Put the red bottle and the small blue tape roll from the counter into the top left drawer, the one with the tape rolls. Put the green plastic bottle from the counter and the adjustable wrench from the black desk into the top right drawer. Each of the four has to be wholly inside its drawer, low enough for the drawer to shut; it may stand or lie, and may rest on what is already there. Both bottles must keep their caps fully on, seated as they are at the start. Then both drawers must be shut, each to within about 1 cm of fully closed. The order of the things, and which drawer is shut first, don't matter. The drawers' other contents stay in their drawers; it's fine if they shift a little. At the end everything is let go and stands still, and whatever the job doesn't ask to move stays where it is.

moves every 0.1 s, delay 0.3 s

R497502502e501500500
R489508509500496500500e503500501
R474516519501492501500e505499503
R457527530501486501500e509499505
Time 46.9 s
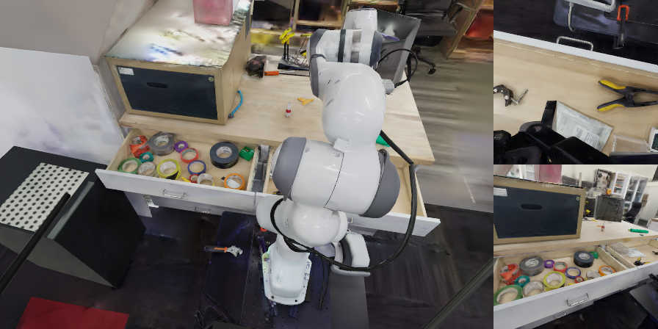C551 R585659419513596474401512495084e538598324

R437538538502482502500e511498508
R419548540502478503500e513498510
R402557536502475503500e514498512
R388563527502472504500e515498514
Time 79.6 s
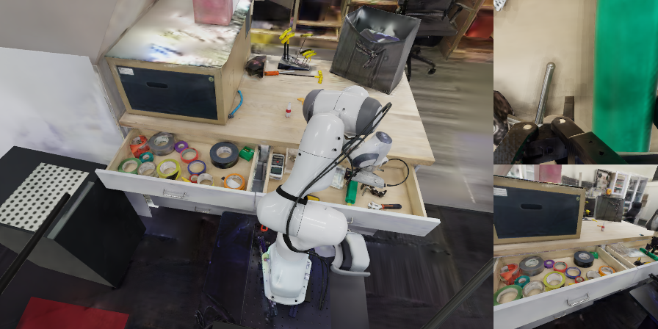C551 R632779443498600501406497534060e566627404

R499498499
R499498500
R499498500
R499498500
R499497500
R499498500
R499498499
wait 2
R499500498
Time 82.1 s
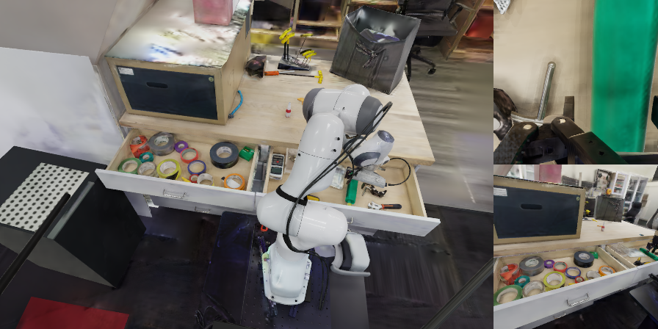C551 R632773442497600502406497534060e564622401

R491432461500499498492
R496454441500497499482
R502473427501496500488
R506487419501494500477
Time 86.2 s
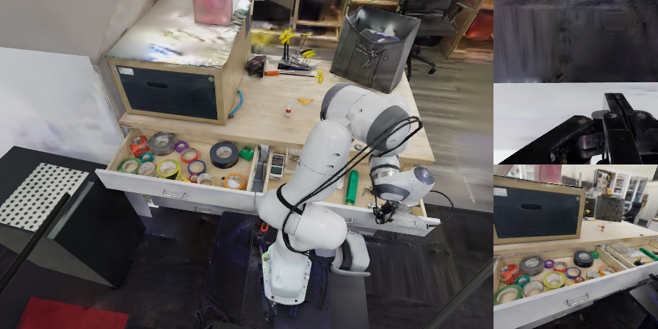C551 R642761386502600504402501517000e568608378

R498500501
R498500503
R499500506
R499500510
R500501513
R501501515
R503501519501499500500
R504501522502499500500
R506502528504499500500
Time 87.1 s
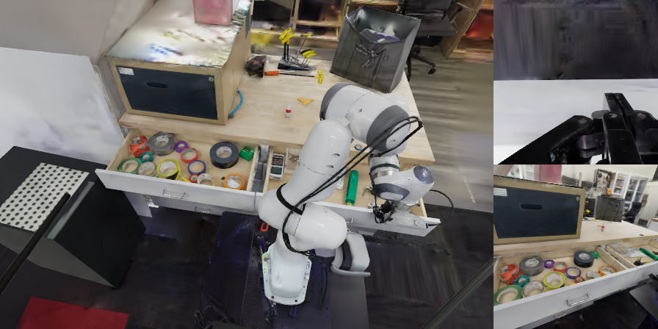C551 R642761388502600505402501518000e568608378

R507503534505500500500
R510503546507499499500
R512503556508498499500
R514504567509497498500
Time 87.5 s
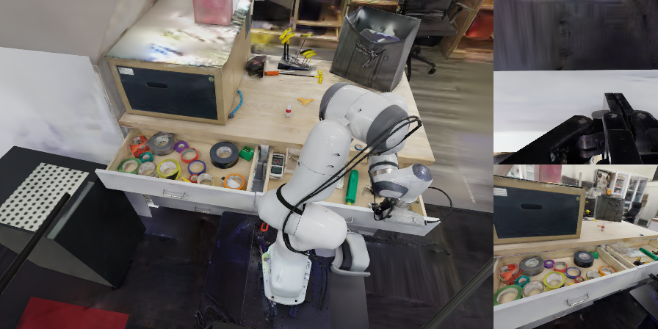C551 R642761392502600507402501519000e568608379

R515504573510497498500
R517505578511497498500
R517505580512497498500
R518506580512497498500
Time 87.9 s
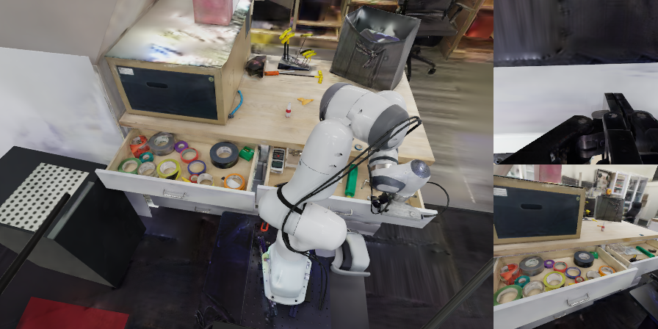C551 R644761404503599515402501520000e569610381

R518507580512497498500
R518508578512497498500
R518509576511497498500
R517510572511497498500
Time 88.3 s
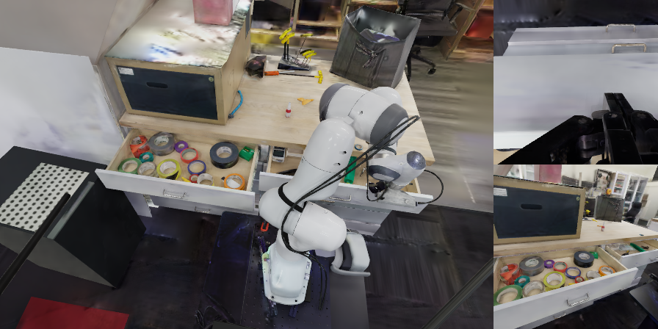C551 R647760424506597525402501520000e571613385

R517510568510498498500
R516510562509498499500
R515511557508498499500
R513511550508498499500
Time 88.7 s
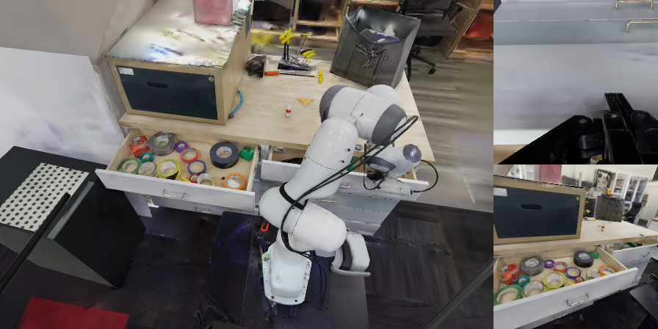C551 R650760442507593535402501519000e573617389

R512512545507497499500
R510512537506497499500
R509512531505498499500
R507512526504498500500
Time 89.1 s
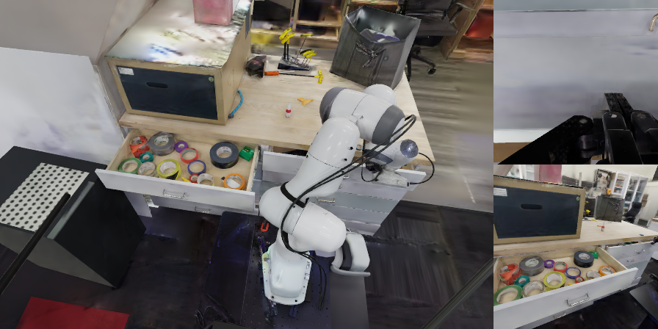C551 R652760455509591541402500519000e575621393

R506512522503498500500
R504512518502498500500
R503512516502498500500
R502511514
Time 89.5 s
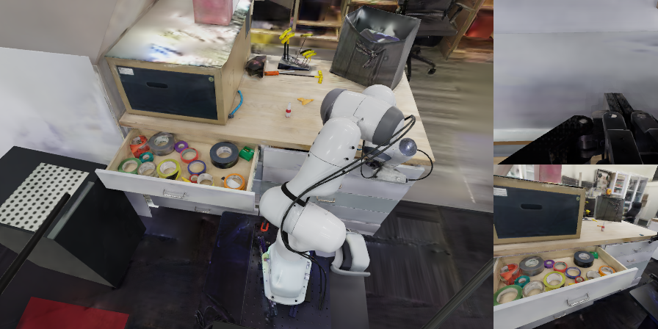C551 R654760460509589544402501519000e576623394

R502511513
R502511512
R502511512
R501511511
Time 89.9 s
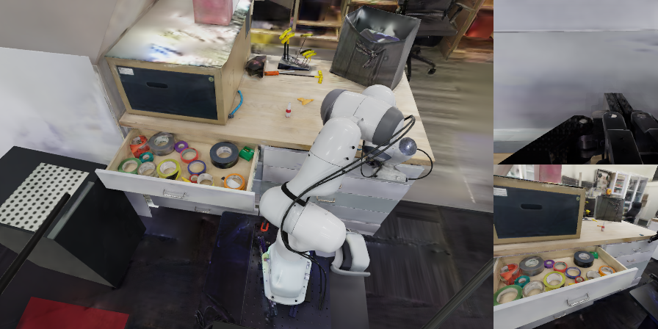C551 R654760461509589545402501520000e576624395

R500509509
R499507507
R499505504
R499503502
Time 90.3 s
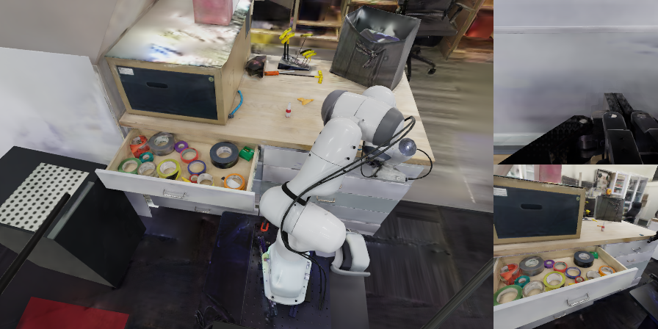C551 R655762463509589546402501519000e577625396

hold
hold
R499498500
R499498500
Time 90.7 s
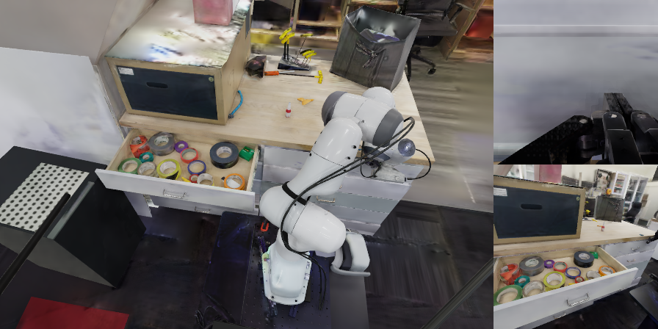C551 R655764464509589546402501518000e578627397

R498497494
R497496488
R494492472
R491487455499500500500
R489471450494501502514
R486454452490503503512
R485438464487504504521
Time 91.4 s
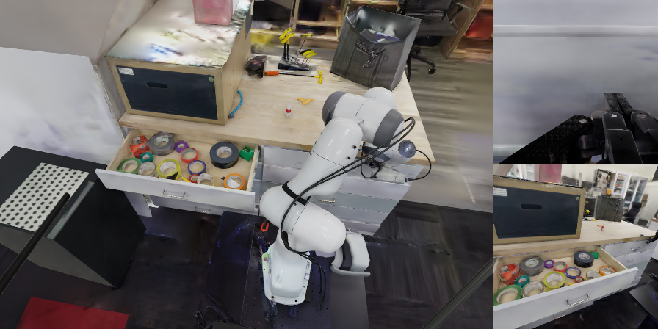C551 R655764461509588546402501517000e577625395

R482429475484505505513
R476428486482507505526
R474430492480508505518
R465444508480510506528
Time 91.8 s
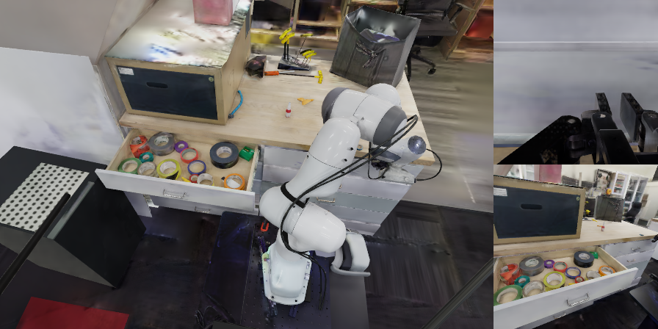C551 R657750453508592538402501518021e572618390

R459456521479511506522
R458472534481510505521
R461485541481510503513
R470494537484509501510
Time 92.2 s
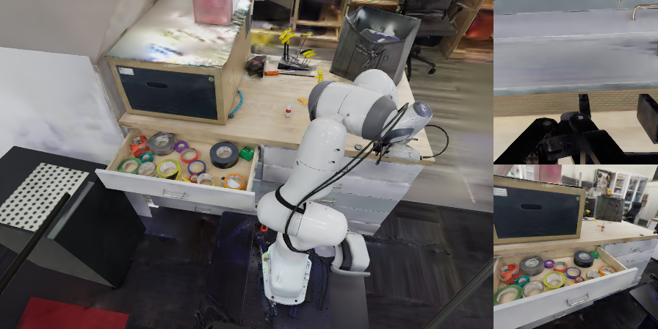C551 R649730458504598521403498524048e562610387

R480500530485508500505
R492503517487507499505
R500503507489506498500
R506502498491505497500
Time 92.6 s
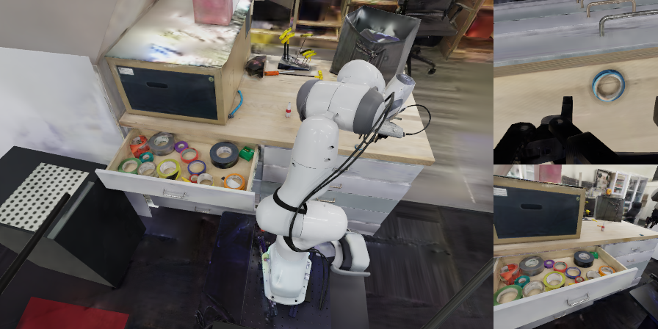C551 R634725473499600509404496529066e557612391

R508500493493504497500
R508499490494503497500
R507499489495503497500
R507499488495503497500
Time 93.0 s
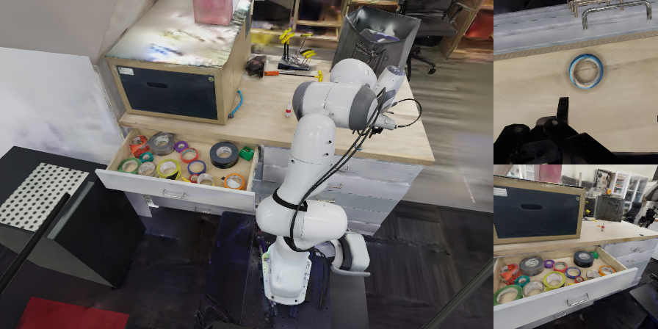C551 R632726478498600504405497531068e556615396

R506500488495503497500
R504500491496502498500
R502500495497502498500
R500500497
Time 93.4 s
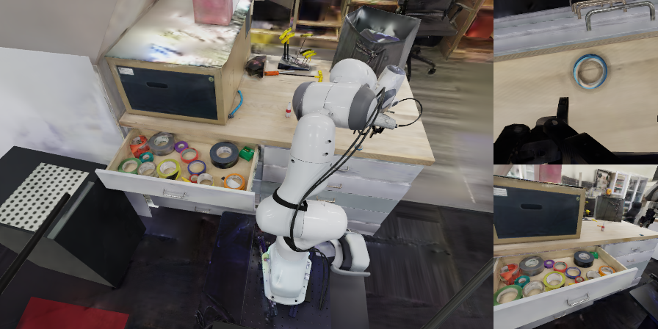C551 R633726477499600502405498533068e556615397

hold
hold
hold
hold
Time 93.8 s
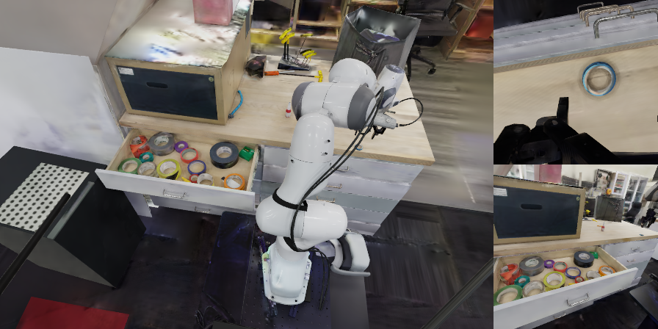C551 R634725475501600499406501534068e555615397

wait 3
R499506500
R500512500
R500526500
R500540500
R501546502
R502547504504499500500
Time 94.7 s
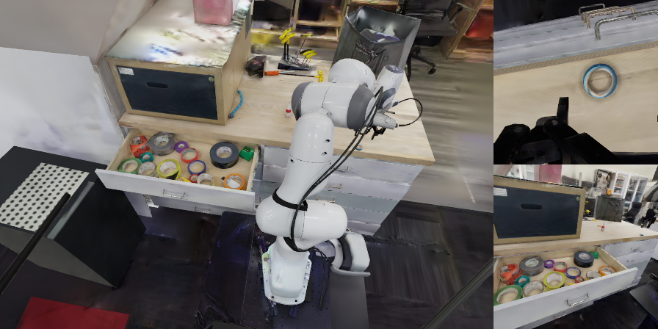C551 R634727475501600498406502534068e555617398

R503537506505499501500
R503527506505499501500
R503514507505499501500
R503506508505499501500
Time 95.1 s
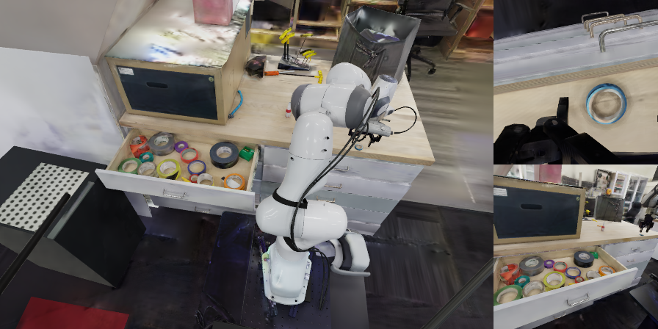C551 R634740473501600495406503534068e556620402

R502502509506499501500
R502501509506499501500
R502501509506499501500
R502501509505499500500
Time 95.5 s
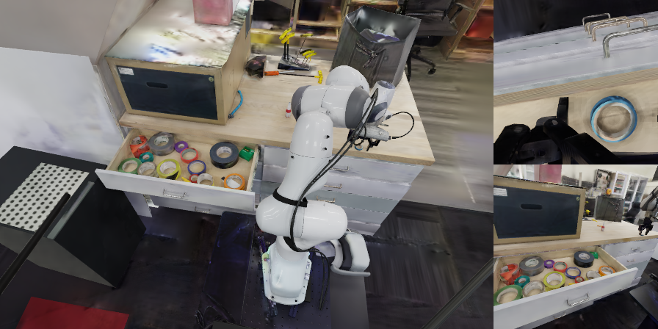C551 R634743473501600495406503534068e557622403

R502501506504500500500
R501501504
hold
hold
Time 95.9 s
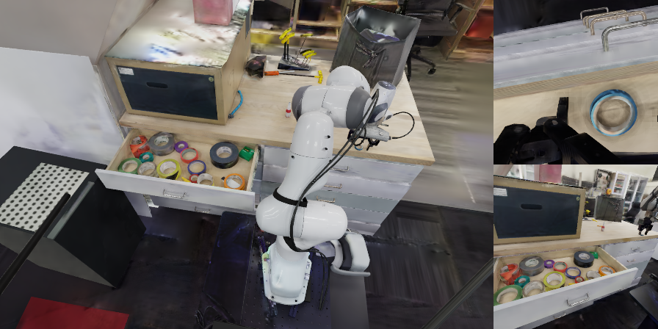C551 R634743475501600498406501534068e557622403

hold
hold
hold
hold
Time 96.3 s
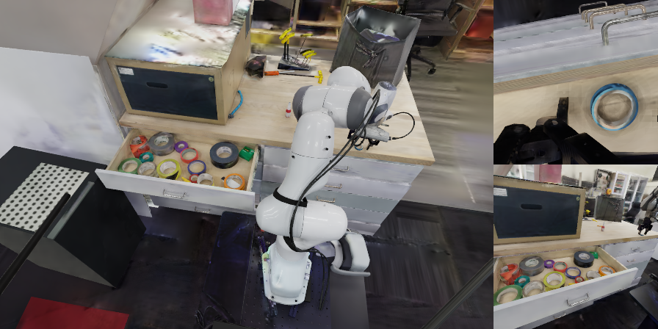C551 R634744475501600499406501534068e558622403

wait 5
R499499499500500500460
R499499499500500500460
R499499499500500500460
R499499500500500500460
R499499500500500500460
R499500499500500500463
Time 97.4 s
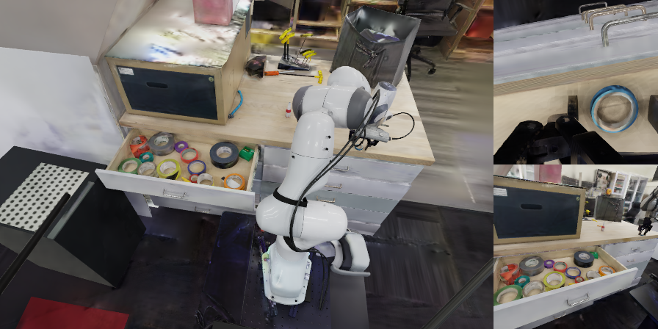C551 R634744475501600499406501534045e558622403

R499500499500500500464
R499500499500500500464
R499500499500500500464
hold
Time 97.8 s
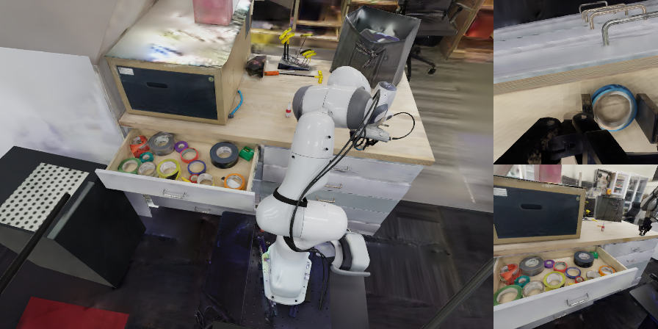C551 R635743475501600500406501534035e557622403

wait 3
R500493500
R500486500
R498470500
R496455499
R478457496499499501490
R460463492498498501490
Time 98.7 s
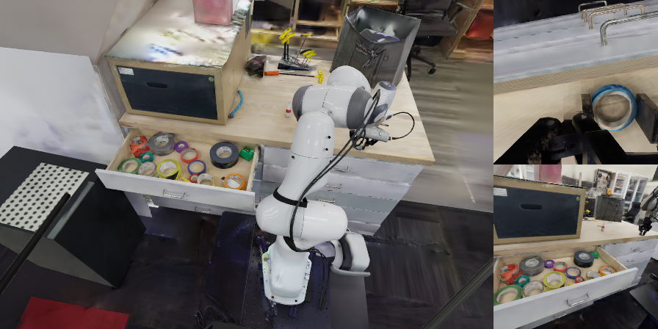C551 R634742476501600501406501534035e557620402

R437479489497497501490
R421491486496496501490
R413498486497496500490
R412500486498496498490
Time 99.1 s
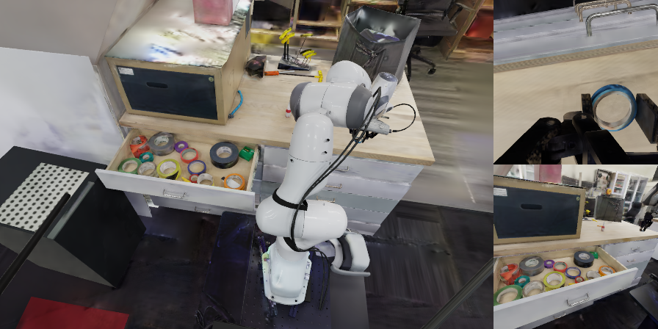C551 R626731477500600502405500531035e552614396

R414500486499496498490
R415499486500496498490
R417497488500496498490
R418497489501496498490
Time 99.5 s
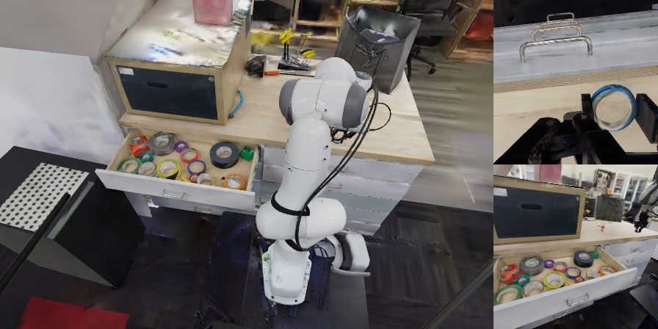C551 R598733475499600499403499526035e545607388

R418497491501496498490
R418497492501496498490
R419497493501497498490
R420498494501497498490
